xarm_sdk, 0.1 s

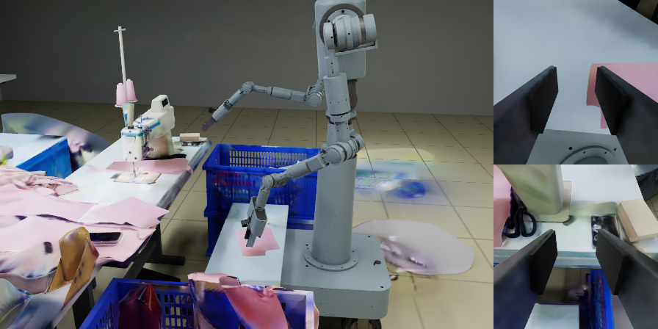R 629 -406 437, 72 1 -69, 2 -100 0, 42. L 326 185 111, 25 -16 -95, 27 -94 23, 40. Base. Head 0 47. Camera 124 1910 1088, 11 -93 -34, -99 -12 0
right.set_servo_cartesian([629.0, -405.5, 436.7, 179.6, -46.2, 1.2])
right.set_gripper_position(407)
left.set_servo_cartesian([325.6, 184.5, 111.4, 166.7, -11.3, 18.5])
left.set_gripper_position(384)
base.move(0.0, 0.0, 0.0)
head.move(0.0, 46.8)

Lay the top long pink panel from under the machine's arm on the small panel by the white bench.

right.set_servo_cartesian([629.0, -405.6, 436.7, 179.5, -46.1, 1.2])
right.set_gripper_position(396)
left.set_servo_cartesian([347.1, 216.0, 136.6, 164.7, -10.3, 22.7])
left.set_gripper_position(386)
base.move(0.0, 0.2, 0.0)
